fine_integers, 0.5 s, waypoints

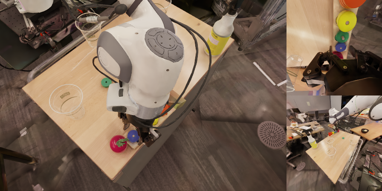R 773 -163 29, -3 -25 -97, 100 -6 -1, 62. Camera 897 -267 601, -30 34 -89, 74 67 1
77348,-16310,2921,21603,20298,-2849,6182

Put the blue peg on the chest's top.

77525,-16347,2669,21584,20244,-2770,6223
